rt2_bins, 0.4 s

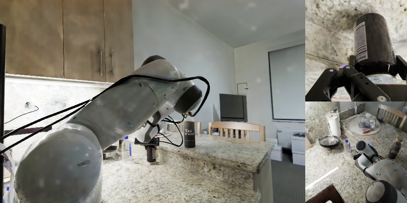R 628 420 272, 48 31 -82, -53 85 1, 66. Camera -89 -318 567, 71 70 3, 70 -71 -4

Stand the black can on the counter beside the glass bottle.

0 130 77 179 128 129 115 179
